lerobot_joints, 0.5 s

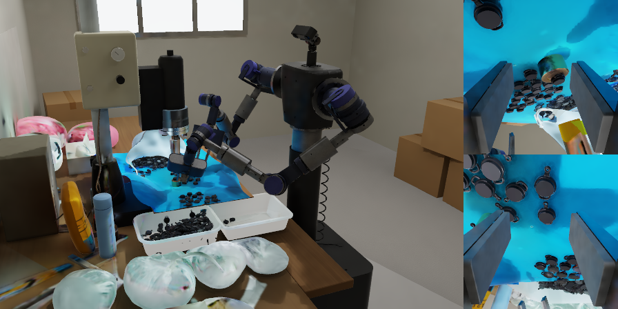R joints 119 -77 -95 -118 28 115 160, 415 -201 187, 37 29 -88, -81 57 -15, 36. L joints 38 94 -63 -68 -50 82 -118, 552 -24 182, 1 -67 -74, 93 -28 26, 36. Camera 935 1678 930, -32 -88 -34, -94 34 0
{"right_j1.pos": 118.6, "right_j2.pos": -77.1, "right_j3.pos": -94.8, "right_j4.pos": -118.3, "right_j5.pos": 28.0, "right_j6.pos": 115.3, "right_j7.pos": 159.8, "right_grip.pos": 40, "left_j1.pos": 38.4, "left_j2.pos": 93.8, "left_j3.pos": -63.0, "left_j4.pos": -67.6, "left_j5.pos": -50.0, "left_j6.pos": 81.8, "left_j7.pos": -117.6, "left_grip.pos": 40}

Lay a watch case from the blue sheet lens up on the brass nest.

{"right_j1.pos": 118.6, "right_j2.pos": -77.1, "right_j3.pos": -94.8, "right_j4.pos": -118.3, "right_j5.pos": 28.0, "right_j6.pos": 115.3, "right_j7.pos": 159.8, "right_grip.pos": 40, "left_j1.pos": 35.0, "left_j2.pos": 96.2, "left_j3.pos": -57.9, "left_j4.pos": -60.6, "left_j5.pos": -56.4, "left_j6.pos": 71.0, "left_j7.pos": -135.7, "left_grip.pos": 39}
